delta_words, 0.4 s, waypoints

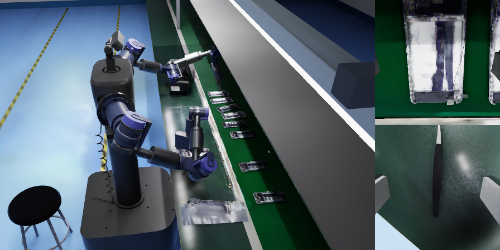R 1 1239 1448, -6 99 -12, 92 0 -38, 72. L 241 1213 2324, 16 99 3, 13 0 -99, 90. Camera 1289, 0 56 83, 100 0 0

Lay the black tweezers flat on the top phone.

R down 23 near 13 cw 2 close 48 L right 0 close 1
